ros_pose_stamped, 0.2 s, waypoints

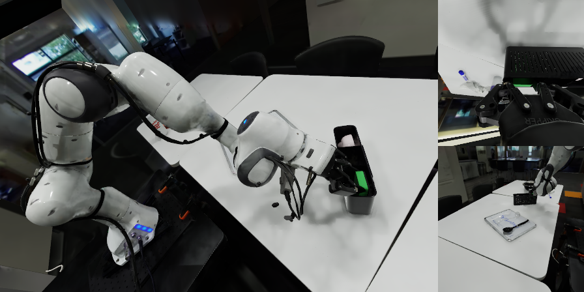R 530 -546 108, 32 -56 -77, 87 50 0, 52. Camera 217 -627 620, 29 72 -63, 65 -63 -42
pose: {position: {x: 0.5302, y: -0.5458, z: 0.1084}, orientation: {x: 0.472, y: 0.813, z: -0.170, w: 0.296}}
gripper: {position: 0.0518}

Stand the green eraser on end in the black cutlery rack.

pose: {position: {x: 0.5286, y: -0.5443, z: 0.1086}, orientation: {x: 0.475, y: 0.813, z: -0.169, w: 0.292}}
gripper: {position: 0.0652}
